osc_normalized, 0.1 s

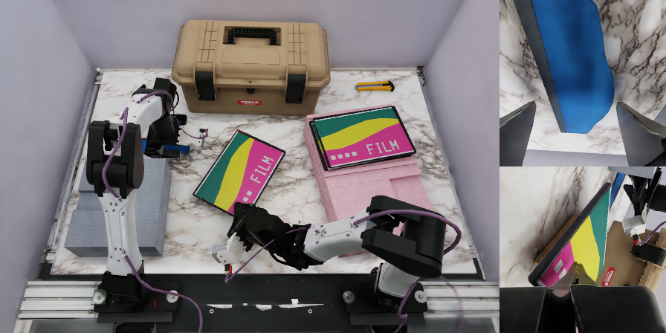R 212 58 77, 51 70 -51, 30 41 86, 0. L 447 300 17, 8 0 -100, -99 7 -8, 85. Camera -156 25 960, 49 0 -87, 0 -100 0

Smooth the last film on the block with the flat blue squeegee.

[0.001, 0.002, 0.001, 0.000, 0.000, 0.000, 1.00, 0.002, 0.000, 0.000, 0.000, 0.000, 0.000, -1.00]
